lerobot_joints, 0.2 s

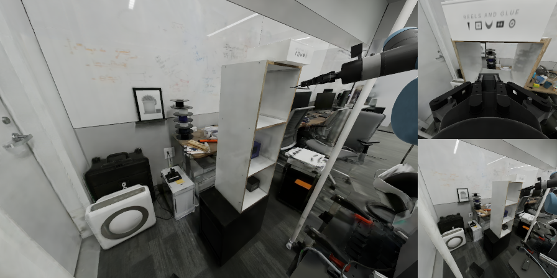R joints -246 -76 115 22 21 121, 480 -179 218, 92 23 -31, 24 -97 0, 24. Camera 168 511 216, 78 -48 -40, -52 -85 2
{"j1.pos": -245.9, "j2.pos": -76.3, "j3.pos": 115.3, "j4.pos": 22.2, "j5.pos": 20.8, "j6.pos": 120.6, "grip.pos": 28}

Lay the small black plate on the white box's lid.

{"j1.pos": -247.5, "j2.pos": -86.9, "j3.pos": 115.7, "j4.pos": 23.8, "j5.pos": 21.3, "j6.pos": 129.5, "grip.pos": 0}
